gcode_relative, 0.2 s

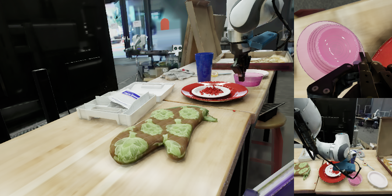R 393 -160 50, 0 -19 -98, -14 97 -18, 4. Camera -78 585 270, 82 -47 -32, -52 -85 -9

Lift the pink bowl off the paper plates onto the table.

G91 G1 X-0.1 Y-0.1 Z-5.1 A0.0 B0.0 C0.0 S0.0
